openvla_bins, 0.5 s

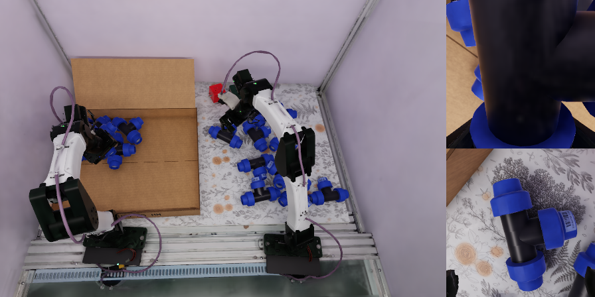R 36 -103 1048, -33 34 88, 66 -59 47, 92. L -406 4 952, 4 17 98, 69 -72 9, 55. Camera 989, 7 -49 -87

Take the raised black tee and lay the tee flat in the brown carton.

138 139 131 120 140 96 255 104 162 116 91 109 116 110
